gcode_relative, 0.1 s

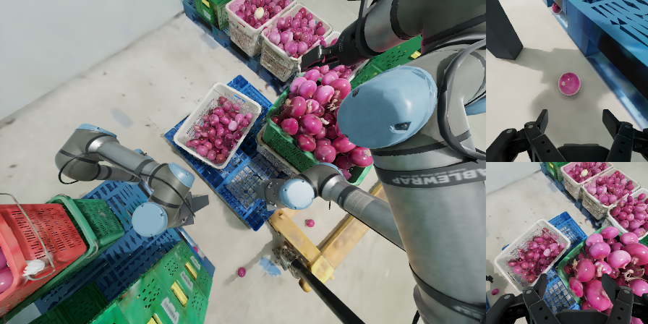R 371 -324 1056, 47 1 -88, 3 -100 0, 88. L 239 593 130, -62 -12 -77, -18 98 -1, 88. Camera 56 -33 1381, 19 -9 -98, -15 -99 7

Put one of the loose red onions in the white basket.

T2 G91 G1 X-8.5 Y-3.7 Z-3.2 A0.3 B-0.3 C-1.0 S87.6
